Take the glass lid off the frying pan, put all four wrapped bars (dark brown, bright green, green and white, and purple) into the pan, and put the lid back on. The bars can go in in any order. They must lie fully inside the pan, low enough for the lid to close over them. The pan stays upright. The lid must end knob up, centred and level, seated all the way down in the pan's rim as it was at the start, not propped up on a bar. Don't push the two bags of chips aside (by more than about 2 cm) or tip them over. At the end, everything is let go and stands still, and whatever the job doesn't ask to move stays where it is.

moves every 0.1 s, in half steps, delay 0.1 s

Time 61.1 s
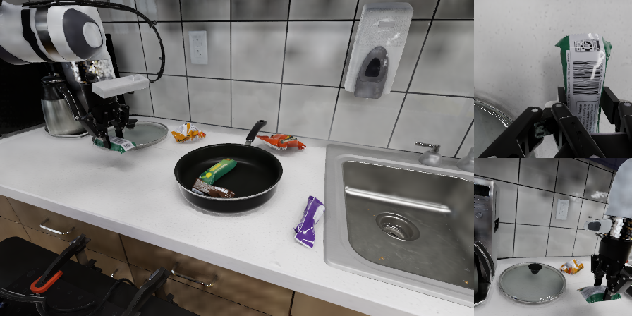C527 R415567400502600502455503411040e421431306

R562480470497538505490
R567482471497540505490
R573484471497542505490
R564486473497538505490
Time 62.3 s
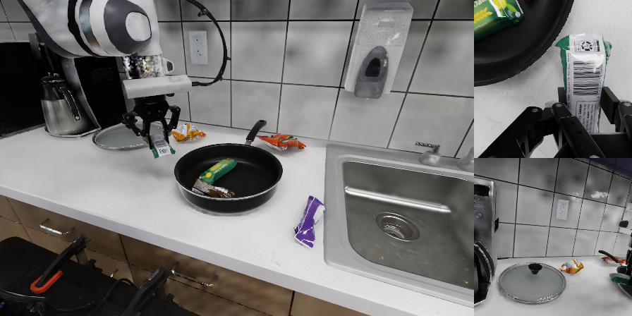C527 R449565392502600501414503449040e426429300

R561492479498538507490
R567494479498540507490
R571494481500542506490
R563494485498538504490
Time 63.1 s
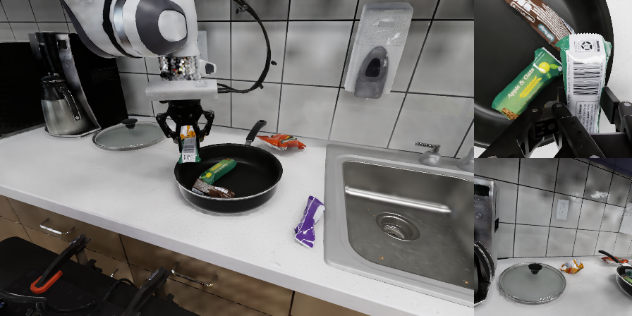C527 R473564384503600501401503489040e431429298

R578498496498542507490
R570502498497538505490
R575504496497540505490
R581506496498542507490
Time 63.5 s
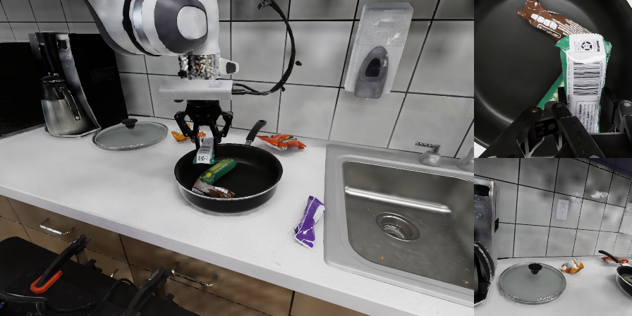C527 R484564382503600502400503508040e433429299

R571506497497536508490
R578506496497538508490
R584506496498542507490
R572508498498538507490
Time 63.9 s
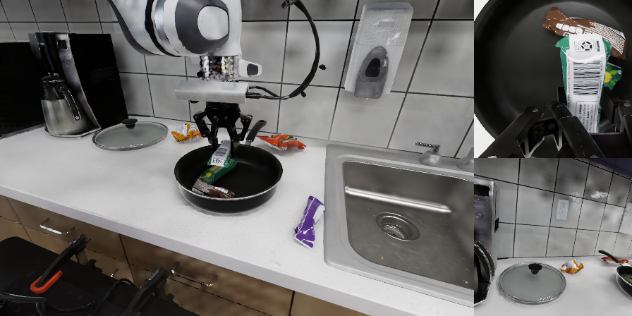C527 R494564379503600501403503525040e436430300

R572520498498538507490
R575532498498542507490
R562554502498540507490
R552570505498536507490
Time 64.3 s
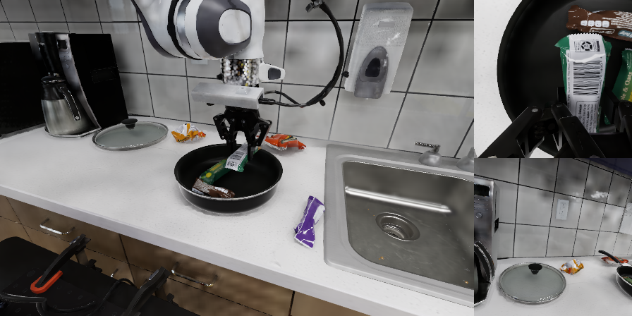C527 R505566376503600501411502546040e440432304

R535562512500524506490
R523564517501514504490
R517558520501508504490
R513554518501506504490
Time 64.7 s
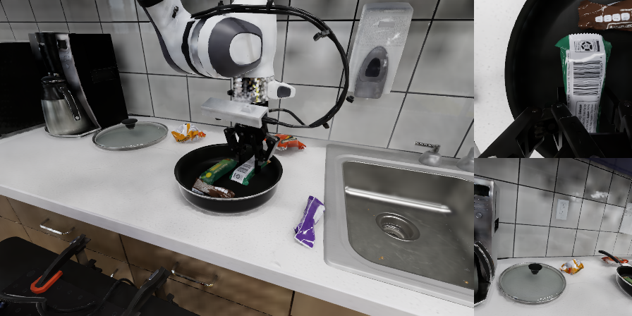C527 R508574376502600499416502554040e443435309

R513548518
R511542519
R510536521
R509532519
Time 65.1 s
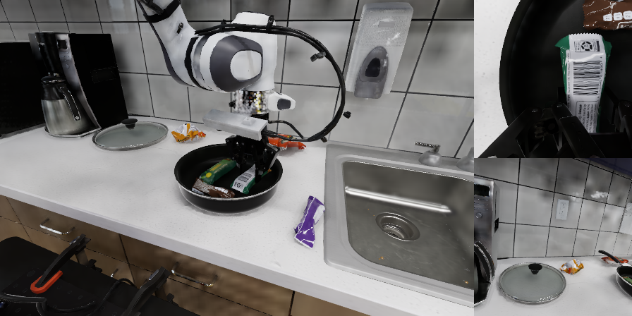C527 R509579375501600499417502555040e445438313

R509532519
R507530518
R507532518
R507526518
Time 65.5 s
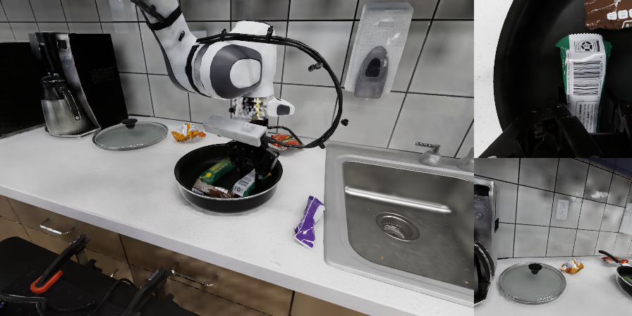C527 R509583376502600498417502556040e446439315

R507520518
R507514518
R507510518
R507510515
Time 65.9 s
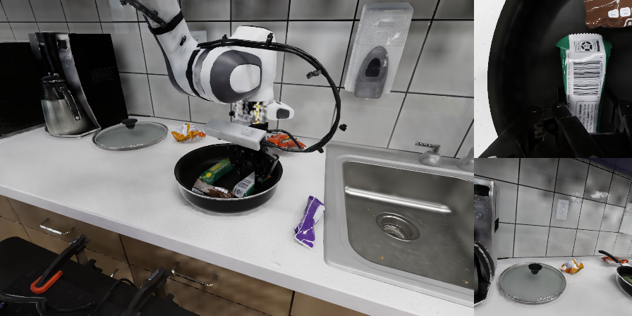C527 R509584376501600499417501556040e447440316

R505508509
R503506503
hold
hold
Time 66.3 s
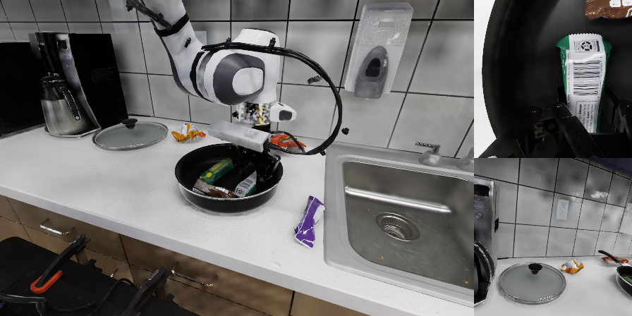C527 R510585378500600500417500556040e448441317

hold
hold
R499502498500500500520
R499500498500500500520
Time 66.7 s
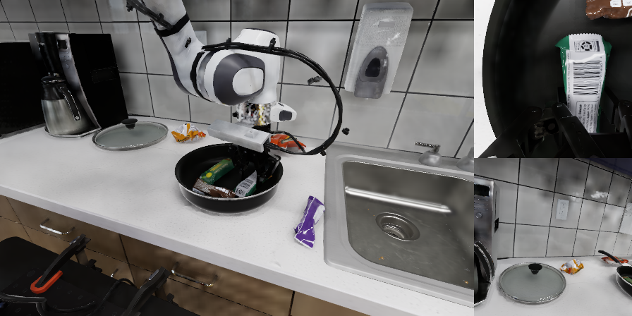C527 R510585378500600500417500556040e448441317

R499500498500500500520
R499500498500500500514
R500496500500500500505
R498496501
